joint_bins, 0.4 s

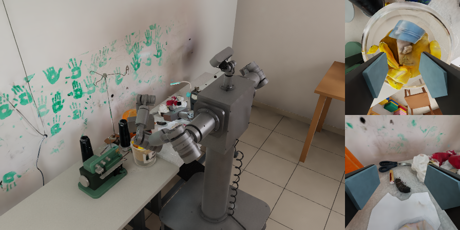R joints 133 -90 -4 72 -22 -88 -73, 526 -196 128, 90 -22 -37, -24 -97 -1, 67. L joints -136 -103 143 -77 -31 110 -21, 450 151 167, 4 -4 -100, -64 -77 0, 46. Camera -546 1206 1314, 49 -67 -56, -81 -59 0

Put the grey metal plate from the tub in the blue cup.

128 128 128 128 128 128 128 209 143 127 135 144 142 103 124 137
